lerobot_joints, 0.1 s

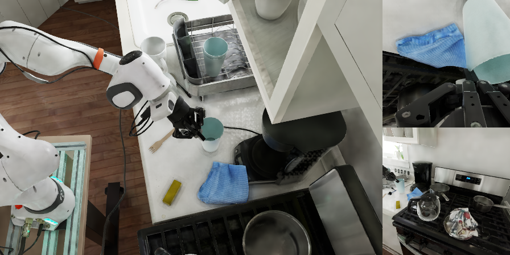R joints -60 -59 86 -143 43 152 47, 531 126 152, 56 -39 -73, 69 71 14, 2. Camera 473 -337 1136, 3 45 -89, 100 -6 0
{"j1.pos": -59.6, "j2.pos": -58.8, "j3.pos": 85.9, "j4.pos": -143.0, "j5.pos": 42.5, "j6.pos": 152.4, "j7.pos": 46.9, "grip.pos": 2}

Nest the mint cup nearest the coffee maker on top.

{"j1.pos": -49.9, "j2.pos": -60.9, "j3.pos": 77.1, "j4.pos": -142.8, "j5.pos": 38.6, "j6.pos": 147.4, "j7.pos": 43.7, "grip.pos": 0}
